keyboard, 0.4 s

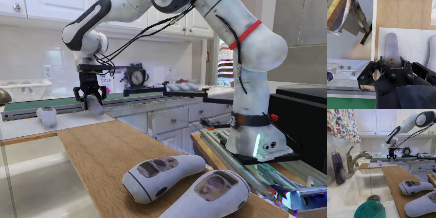R -313 189 846, 19 94 -27, -78 -2 -62, 62. Camera 237, 0 22 97, 100 0 0

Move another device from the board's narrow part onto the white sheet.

> d1 f4 s1 x40
